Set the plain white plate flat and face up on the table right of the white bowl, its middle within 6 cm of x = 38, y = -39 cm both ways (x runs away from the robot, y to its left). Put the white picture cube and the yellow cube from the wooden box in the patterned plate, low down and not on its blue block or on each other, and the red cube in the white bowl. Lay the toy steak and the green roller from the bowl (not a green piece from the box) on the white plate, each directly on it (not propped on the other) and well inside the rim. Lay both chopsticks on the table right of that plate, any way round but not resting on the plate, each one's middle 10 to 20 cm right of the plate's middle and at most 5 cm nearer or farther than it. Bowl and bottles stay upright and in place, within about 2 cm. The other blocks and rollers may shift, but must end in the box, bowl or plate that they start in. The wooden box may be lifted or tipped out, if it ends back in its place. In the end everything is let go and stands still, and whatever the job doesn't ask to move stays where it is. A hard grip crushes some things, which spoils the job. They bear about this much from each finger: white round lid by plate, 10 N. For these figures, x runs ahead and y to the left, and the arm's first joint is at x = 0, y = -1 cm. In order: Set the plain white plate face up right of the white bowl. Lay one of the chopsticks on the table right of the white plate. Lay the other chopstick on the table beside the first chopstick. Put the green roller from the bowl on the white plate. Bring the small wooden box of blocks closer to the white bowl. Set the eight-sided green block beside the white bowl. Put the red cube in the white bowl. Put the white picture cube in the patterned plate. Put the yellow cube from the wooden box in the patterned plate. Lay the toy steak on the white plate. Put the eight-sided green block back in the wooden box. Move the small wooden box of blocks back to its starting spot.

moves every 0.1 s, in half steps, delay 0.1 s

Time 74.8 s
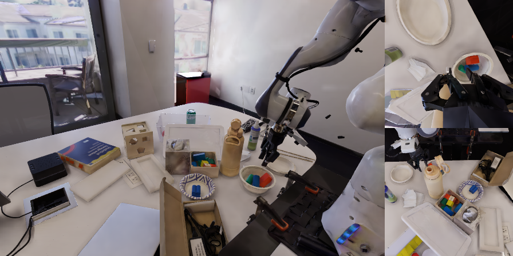C528 R584639430477597502498501400048e617477389

R461488458505490518500
R472496472503494514500
R475500480503494512500
R477504487505496512500
R477504491505496510500
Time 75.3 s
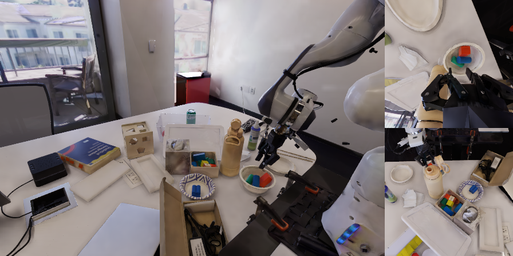C528 R578636422469595502503504400048e627477387

R482504493503496510500
R484504495503496510500
R484504497503496510500
R484504499503496510500
R486504501503498508500
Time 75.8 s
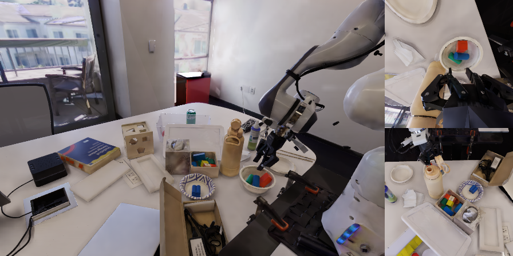C528 R575636418465594502505504400048e631479387

R490504505502498506500
R493506508502498506500
R495506510
R497506512
R497506512
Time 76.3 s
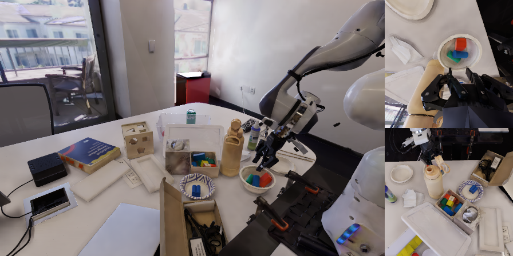C528 R574636418464593502506505400048e633480387

R497506512
R497504512
R497504512
R497504512
R497502510
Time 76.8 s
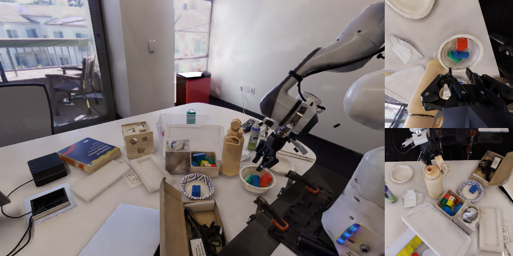C528 R574636419463593503506506400048e635481387

R498500504
R500500502
hold
hold
R500500498e492496501
R500502496498504498500e488496503
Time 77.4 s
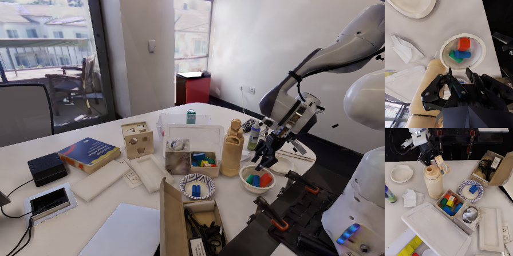C528 R574636419462593503506506400048e635482388

R500506494494508496500e478494503
R497510492490512495500e468492508
R495514492486516493500e456490509
R497516490481522489500e444488510
R499516490479526487500e436484508
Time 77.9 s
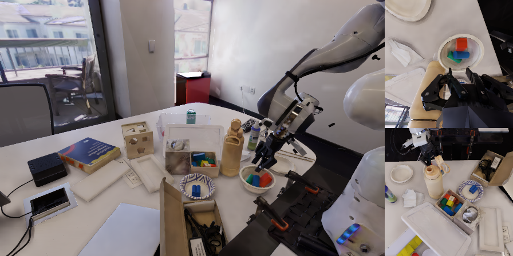C528 R573638418464593501499501400048e631482389

R503514490477530483500e428478505
R507508490477532481500e422472499
R512504493479534479500e417468493
R514498497479536477500e415464487
R512494501481538477500e415464483
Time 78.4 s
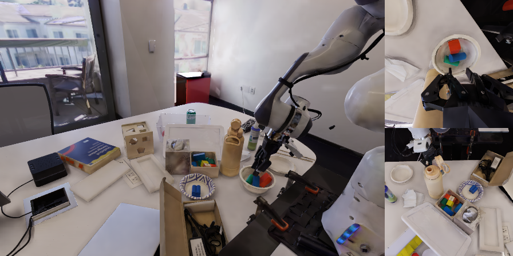C528 R573643417472596495480489403048e621481391

R512488505482540475500e417464479
R512486507484540475500e420464475
R512482507486540475500e424464471
R511480509488538477500e430466470
R511476509491536479500e436468468
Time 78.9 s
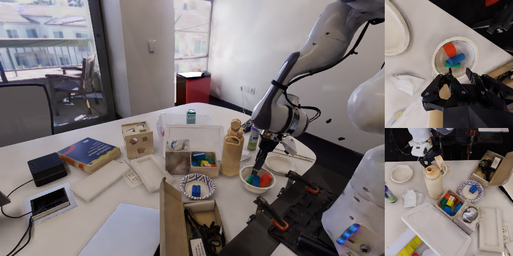C528 R574643418483598492456485411048e609478390

R509476511493534480500e444470468
R509476509495530482500e452472469
R506476508495526484500e460474470
R506478506497522486500e470478474
R508482501497518488500e479480477
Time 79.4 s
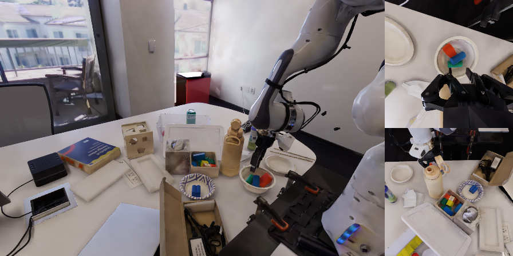C528 R574641420490599492441488420048e601475387

R508484499497512492500e487484481
R510486495496508494500
R508488495496506494500
R508488495496506494500
R506488496498506496500
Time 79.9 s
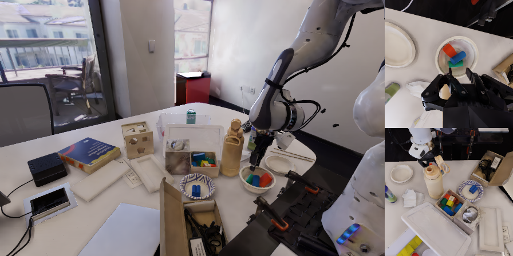C528 R575640421492599492438489422048e599474386

R504488498
R504490496
R504494496
R504498494
R504500494
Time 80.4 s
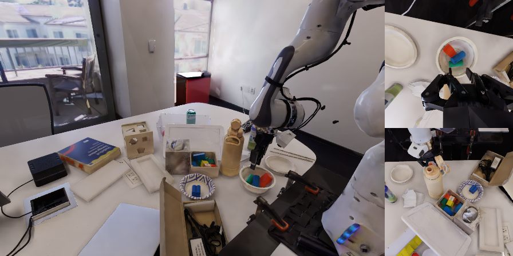C528 R575639421493599492437489423048e599473385

R502502494
hold
hold
hold
hold
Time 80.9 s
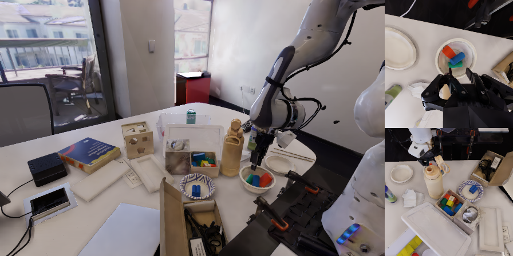C528 R575639420493599491437489423048e599473385

R496524504502500500524
R492546506502502498524
R490570505502502498521
R488584505500502500512
R488578507
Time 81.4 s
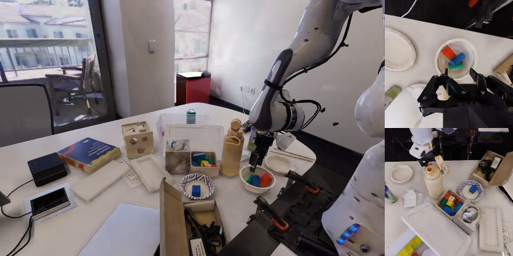C528 R575643419494599492436490423072e597476387

R491574511
R493566512
R493560512
R493548512
R493544512
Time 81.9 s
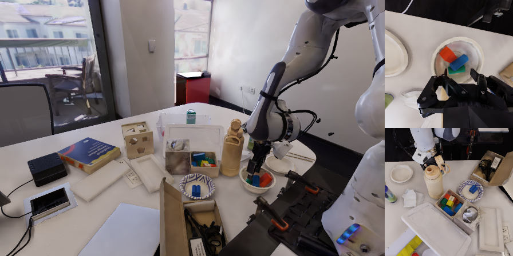C528 R574652418494599491436489424072e596484394

R493542512
R493540510
R495540510
R495536510
R495530510
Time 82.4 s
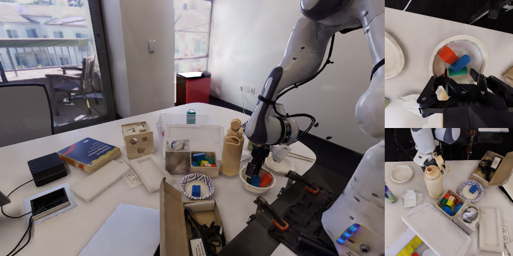C528 R574655419494599491436489424072e595486396

R495526510
R495522510
R498520506
R500520500
R500520500
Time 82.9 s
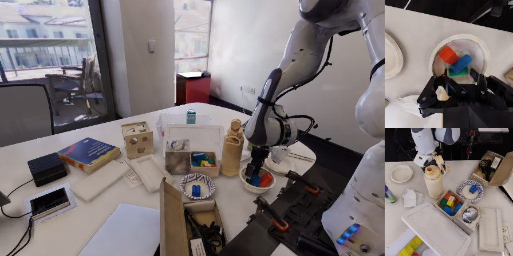C528 R574656419494599491436489424072e595488396

R500516500
R500514502
R498512504
R498512504
R498512504
R498510504
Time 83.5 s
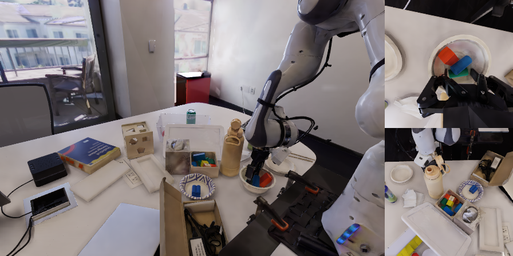C528 R574657418494599491436489424072e595489397

R498508502
R500506502
hold
hold
hold
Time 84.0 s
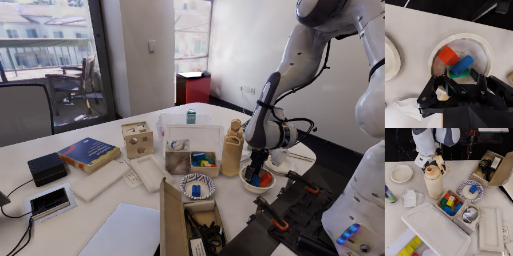C528 R574658419493599491436489424072e595490398

R500498500500498500460
R500498500500498500460
R500498500500498500460
R502498498500498500460
R502498498500500500460
